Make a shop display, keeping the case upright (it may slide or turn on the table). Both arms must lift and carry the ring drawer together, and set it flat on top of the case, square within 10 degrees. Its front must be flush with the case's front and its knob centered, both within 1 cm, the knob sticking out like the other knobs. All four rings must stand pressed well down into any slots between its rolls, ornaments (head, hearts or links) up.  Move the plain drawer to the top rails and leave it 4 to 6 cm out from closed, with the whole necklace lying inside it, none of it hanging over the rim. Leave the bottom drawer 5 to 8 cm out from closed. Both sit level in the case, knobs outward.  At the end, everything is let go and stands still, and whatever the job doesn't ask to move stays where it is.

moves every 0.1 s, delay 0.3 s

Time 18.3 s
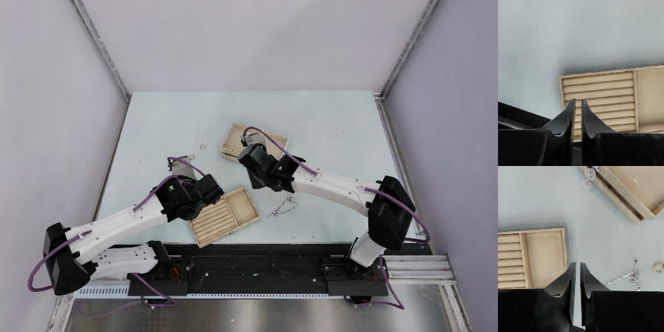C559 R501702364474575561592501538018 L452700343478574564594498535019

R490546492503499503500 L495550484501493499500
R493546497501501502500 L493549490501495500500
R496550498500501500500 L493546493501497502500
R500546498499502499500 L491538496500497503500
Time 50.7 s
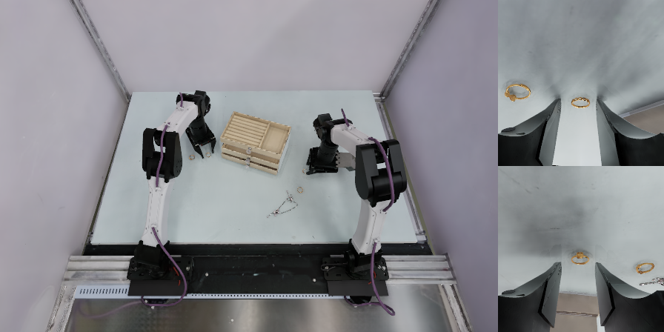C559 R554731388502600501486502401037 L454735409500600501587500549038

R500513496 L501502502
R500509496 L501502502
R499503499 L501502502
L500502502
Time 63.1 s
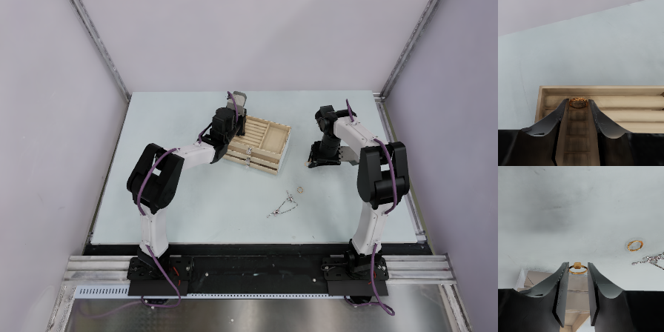C559 R554722387502600500486500401021 L490701428533528590594499466021

L498491501504499499500
L498486502506498498500
L498480503509498497500
L498474504512498496500
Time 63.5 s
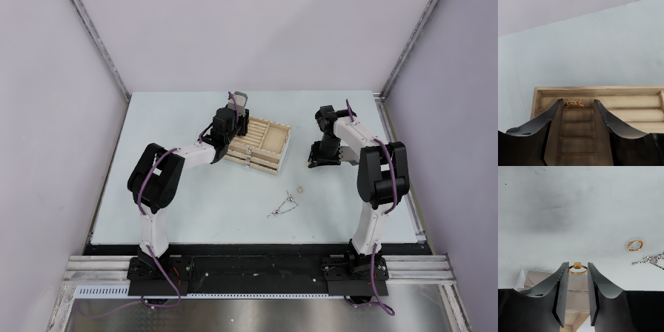C559 R554722387502600500486500401021 L491701427534527590593499464032

L498470506513498496500
L499466507514498495500
L499467507513498496500
L498467506512498495500
L498467506511498496500
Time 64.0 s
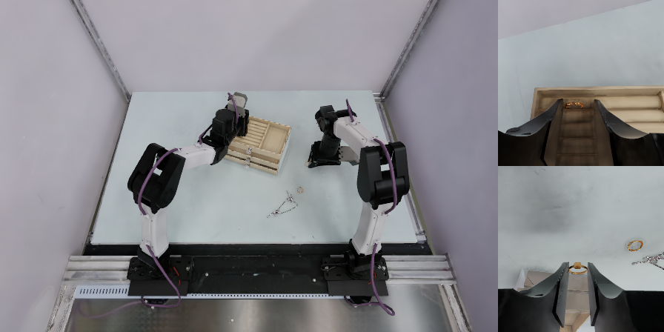C559 R554722387502600500486500401021 L492701428535525590593499464032

L498467506511498496500
L499467505511498496500
L499467505511498496500
L498468505511498496500
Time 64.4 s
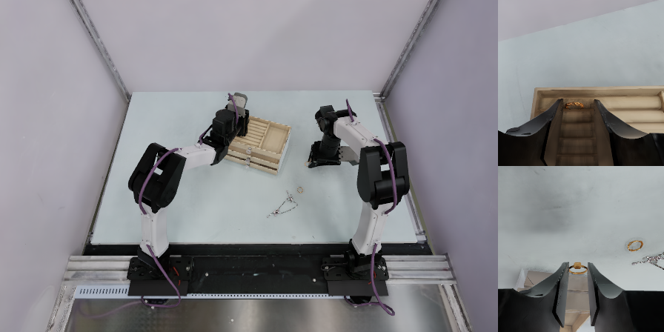C559 R554722387502600500486500401021 L492701428535524591593499464032

L498468506511498496500
L499469505510498496500
L500469505509499495500
L501472504508500495500
L501476502506500496500
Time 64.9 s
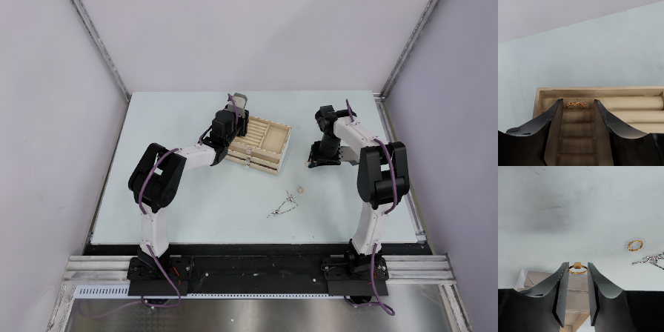C559 R554722387502600500486500401021 L491701428534523591594501465032

L502481500504500497500
L502488500
L501496500
L500502501
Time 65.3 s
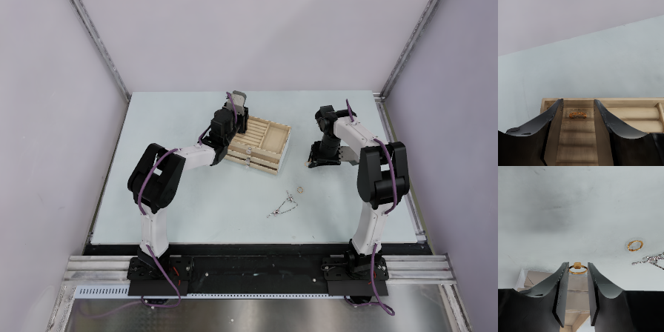C559 R554722387502600500486500401021 L491695429534516593594500466032

L500504501
L501504501
L501504500
L501503500
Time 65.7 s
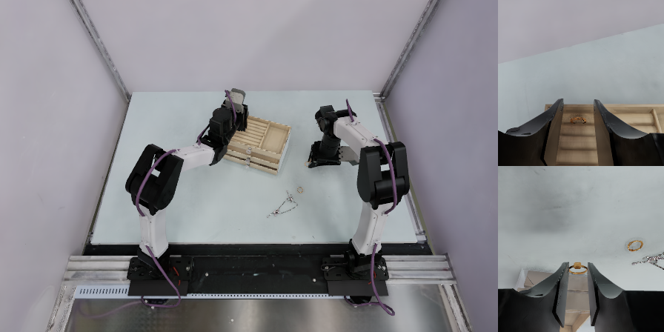C559 R554722387502600500486500401021 L491692429534514593594500466032

L500503501
L500503501
L501503500
L501502500
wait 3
R512496487495499495490 L500493498496501502500
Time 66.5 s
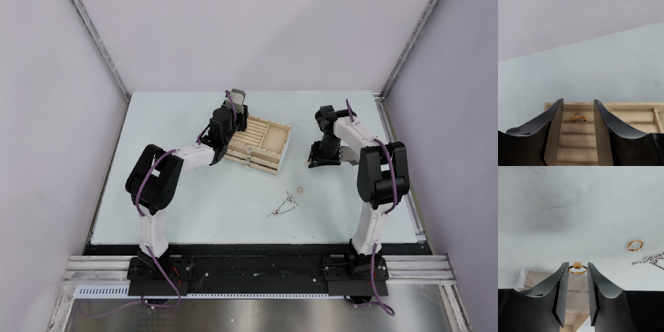C559 R554722387502600500486500401021 L491693429534515593594500466032

R525492474491497491490 L499486495493501504500
R527477478491490482490 L491489488486500506500
R528461485492483475490 L483492479481500508500
R517447501496474468490 L471492472476498509500
R506446508498468463490 L462493469472497510500
R496456508497465459490 L455497467468496511500
